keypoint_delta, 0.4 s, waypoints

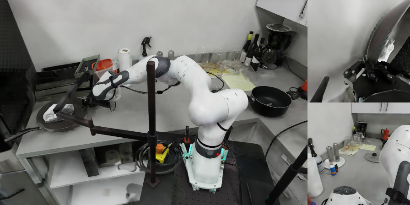R -463 887 1046, -65 76 -7, -69 -62 -38, 13. Camera 906, 0 62 78, 100 0 0

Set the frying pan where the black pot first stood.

R511472502487489493504504503
